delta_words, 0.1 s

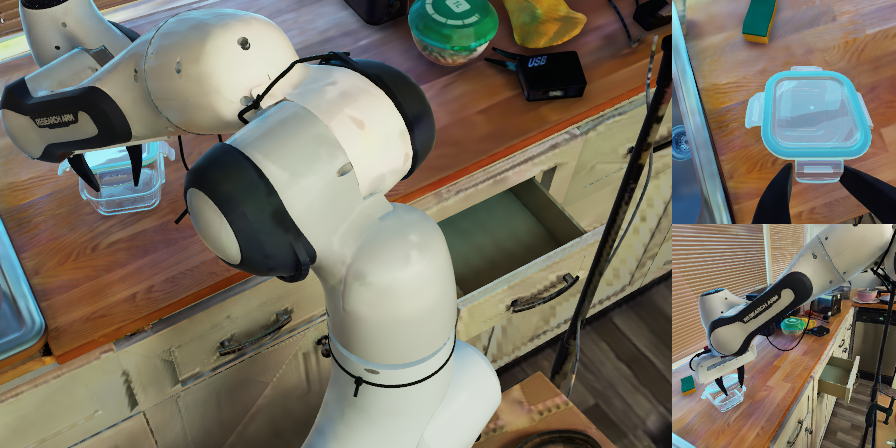R -316 911 787, 0 100 1, 98 -1 19, 49. Camera 1212, 0 79 61, 100 0 0

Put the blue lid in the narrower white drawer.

R right 26 up 88 near 17 tipnear 1 ccw 1 close 6
